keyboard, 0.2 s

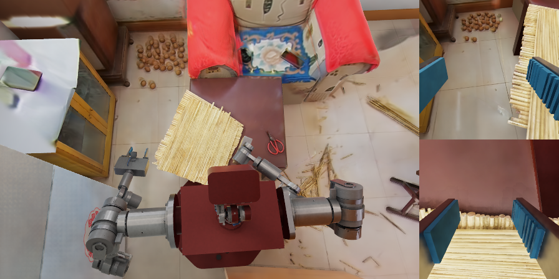R 151 1358 381, -4 99 17, -38 14 -91, 50. L -381 1244 369, 4 57 82, 100 4 -7, 74. Camera 1416, -1 95 33, 100 1 0

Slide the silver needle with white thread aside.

R> x13 L> a2 f10 w4 k2 e2
